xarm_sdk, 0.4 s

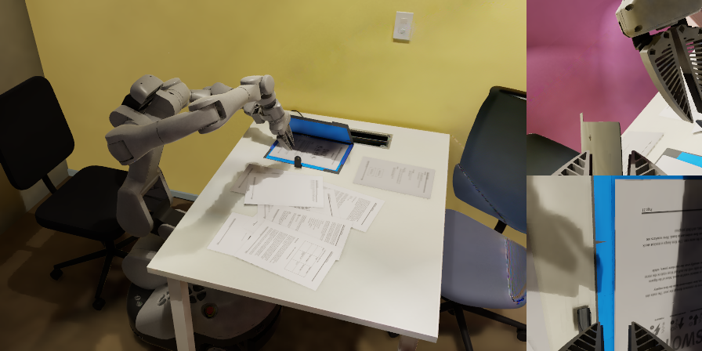R 424 317 97, 27 34 -90, 4 93 36, 18. L 317 454 159, 93 -36 1, -25 -66 -71, 25. Camera 932 -1404 1175, -28 78 -56, 94 34 0
right.set_servo_cartesian([423.6, 316.8, 96.7, 158.3, 13.6, 172.0])
right.set_gripper_position(128)
left.set_servo_cartesian([317.2, 453.6, 158.7, -89.3, -44.6, -111.6])
left.set_gripper_position(180)

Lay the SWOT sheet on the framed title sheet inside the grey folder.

right.set_servo_cartesian([422.5, 314.7, 96.9, 157.2, 13.1, 171.9])
right.set_gripper_position(0)
left.set_servo_cartesian([316.7, 449.4, 154.8, -89.7, -43.3, -111.2])
left.set_gripper_position(184)
